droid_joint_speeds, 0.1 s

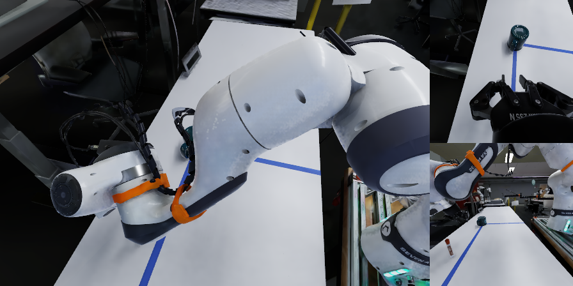R joints 15 44 3 -85 -43 115 -63, 691 67 161, 7 -59 -80, -97 -21 7, 46. Camera 381 341 774, 23 -59 -77, -93 -36 0

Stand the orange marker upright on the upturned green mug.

[0.00, -0.02, 0.10, 0.00, 0.02, 0.02, -0.05, 0.48]
